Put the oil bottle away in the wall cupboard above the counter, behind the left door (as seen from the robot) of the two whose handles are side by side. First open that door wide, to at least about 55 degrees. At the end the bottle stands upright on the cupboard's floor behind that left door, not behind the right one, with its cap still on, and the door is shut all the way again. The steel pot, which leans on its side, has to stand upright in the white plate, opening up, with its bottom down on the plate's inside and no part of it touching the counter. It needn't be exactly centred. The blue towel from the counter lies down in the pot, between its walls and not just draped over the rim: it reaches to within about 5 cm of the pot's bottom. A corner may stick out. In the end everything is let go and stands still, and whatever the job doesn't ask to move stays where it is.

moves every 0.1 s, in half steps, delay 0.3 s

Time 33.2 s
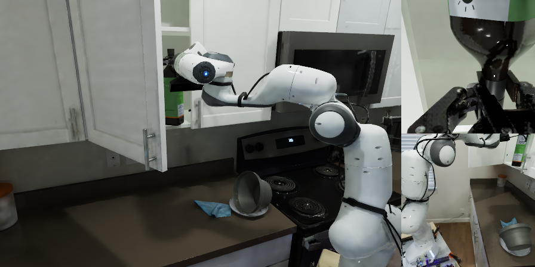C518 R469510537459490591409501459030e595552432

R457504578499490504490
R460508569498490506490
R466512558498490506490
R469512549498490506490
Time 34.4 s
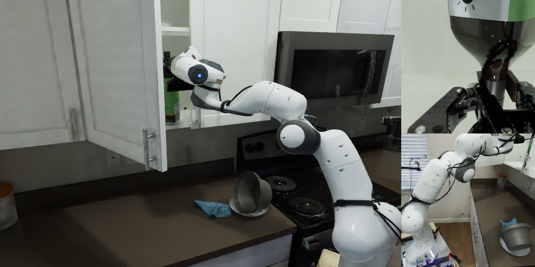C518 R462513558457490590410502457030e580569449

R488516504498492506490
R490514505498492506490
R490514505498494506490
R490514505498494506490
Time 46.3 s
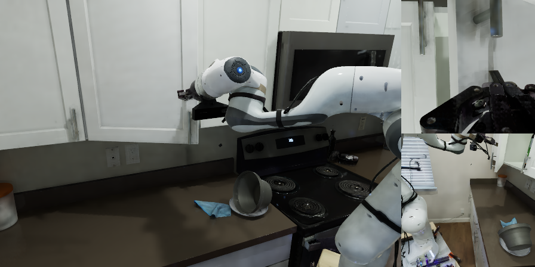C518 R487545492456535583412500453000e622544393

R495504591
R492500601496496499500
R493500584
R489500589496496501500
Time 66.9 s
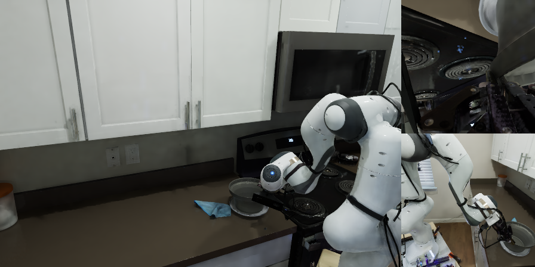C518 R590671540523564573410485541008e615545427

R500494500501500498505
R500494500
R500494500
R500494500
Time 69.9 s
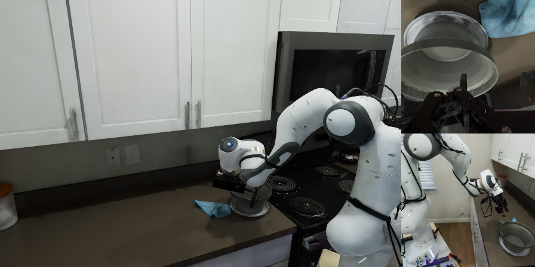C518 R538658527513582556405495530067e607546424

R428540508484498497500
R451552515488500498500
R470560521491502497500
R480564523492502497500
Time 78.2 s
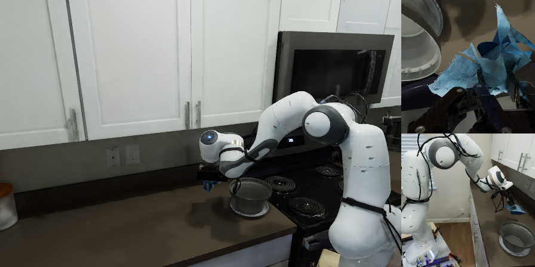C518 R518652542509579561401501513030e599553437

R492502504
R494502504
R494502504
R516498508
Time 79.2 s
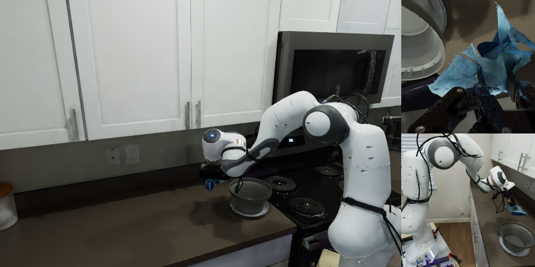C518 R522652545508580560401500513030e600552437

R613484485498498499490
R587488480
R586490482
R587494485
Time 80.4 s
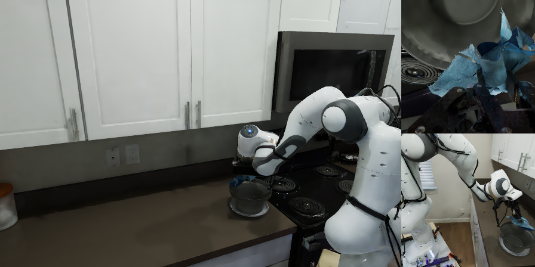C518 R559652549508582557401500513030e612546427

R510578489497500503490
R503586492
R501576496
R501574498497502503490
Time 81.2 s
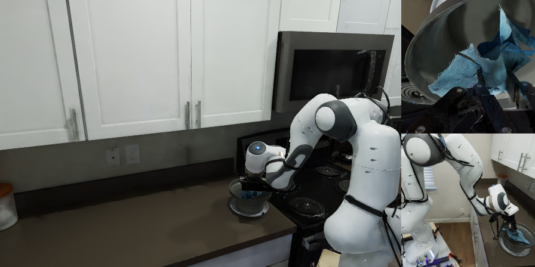C518 R567672546508584554401502512030e612549436

R495530509
R498530506
R499534502
R502538501
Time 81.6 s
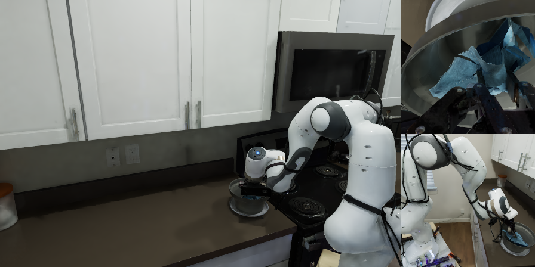C518 R567678546507585553401501512030e611551441

R502542501497502501490
R504546499
R505544497
R508542496
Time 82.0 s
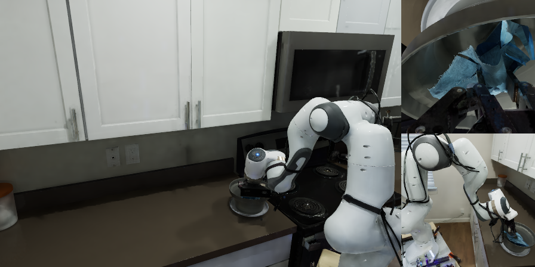C518 R566679547506584554401500512030e611552442

R509536497
R509530497
R506522500
R506522500
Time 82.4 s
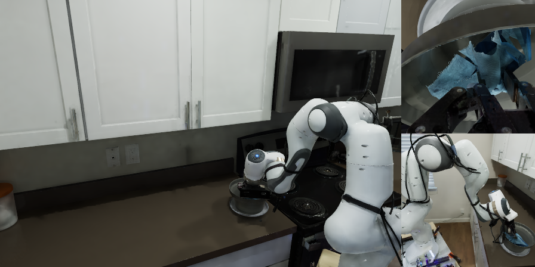C518 R565681547506584553401500512030e611553443

R506522500
R506522500
R506522500
R506520500
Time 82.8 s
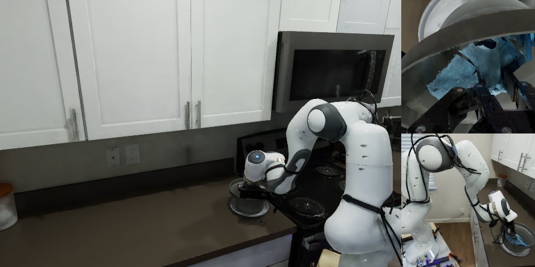C518 R566682546506584553401500512030e610553444

R506520500
R506520500
R506520500
R506520500
R506520500498502499522
R506520500498502499522
R506520500498502499522
R504518499498502499514
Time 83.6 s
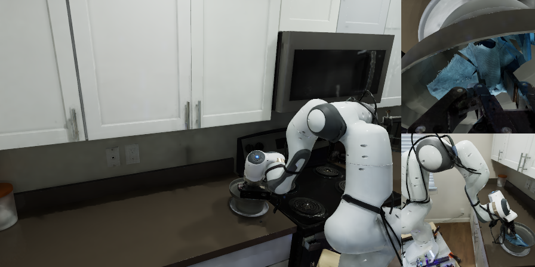C518 R566682546506584553401500512030e610553444

R497504503502500501506
R492490506
R492484504
R497486501
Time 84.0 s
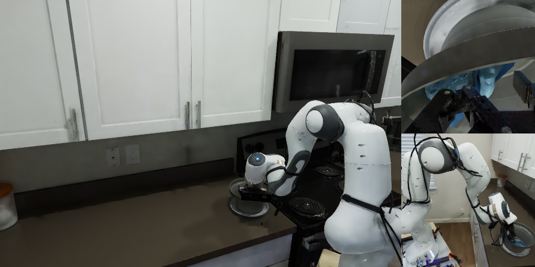C518 R567686546508586551401501513051e610554446

R501490498
R503492497
R503492497
R503494497
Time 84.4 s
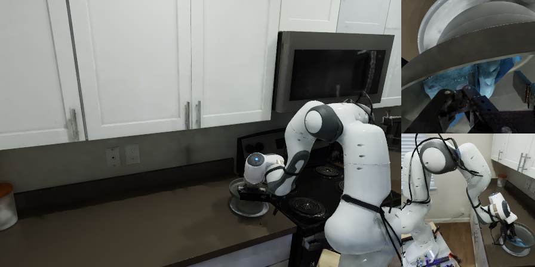C518 R566686547507585553401500513051e610554446

R503472492500500500508
R504454489498500499508
R504416482498500499521
R505388472496500499514
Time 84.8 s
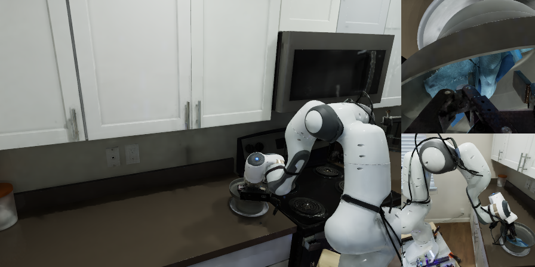C518 R566685547507584553401500513052e610554445

R506368456494498498519
R513358441491500495510
R520366427488500492508
R520378416485500493500
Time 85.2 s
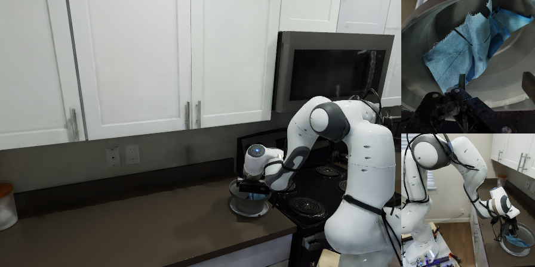C518 R564673548504584554401497513072e611550438

R520408420485498493500
R517434430485498493500
R516470446487498494500
R513498460489498494500
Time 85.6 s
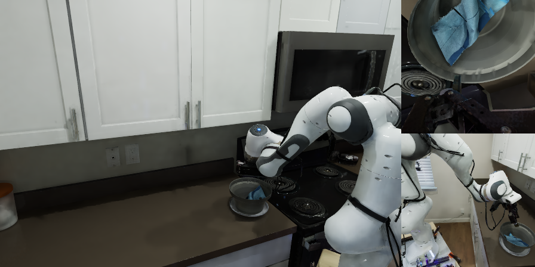C518 R563651543504586552401496513081e614544421

R511514472489498494500
R510522478489498494500
R507520479489500494500
R506518481489500496500
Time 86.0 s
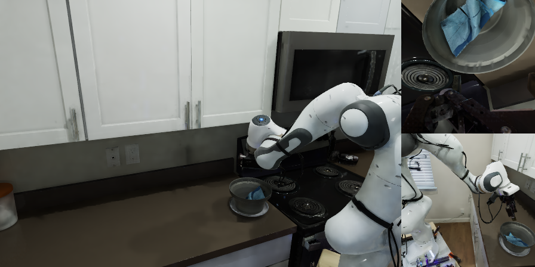C518 R564642537504586551401497513081e616543411

R503512486492500497500
R501508492
R501504496
hold
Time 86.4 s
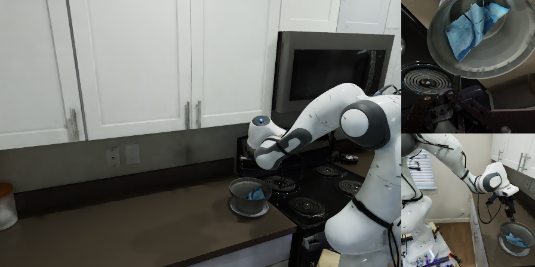C518 R565644536505588548401499513081e616543411

hold
hold
hold
hold
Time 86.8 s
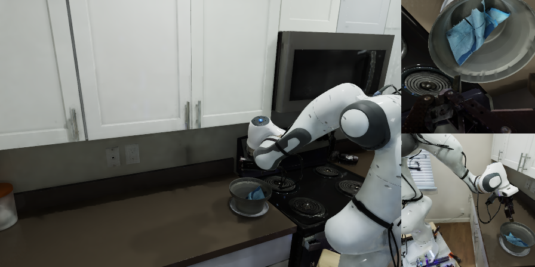C518 R565645535506588547401500513081e616543411

hold
hold
hold
hold
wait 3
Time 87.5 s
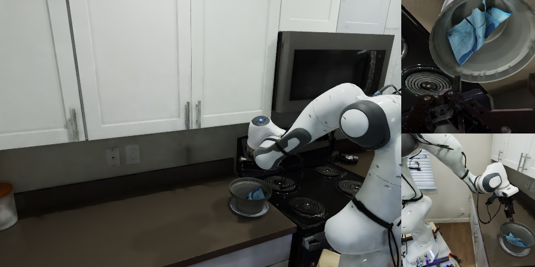C518 R565645535506588547401500513081e616543411

hold
hold
hold
hold
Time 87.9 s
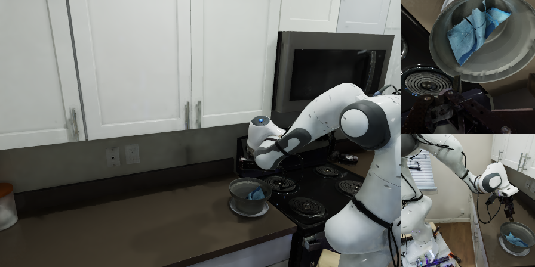C518 R565645535506588547401500513081e616543411

done
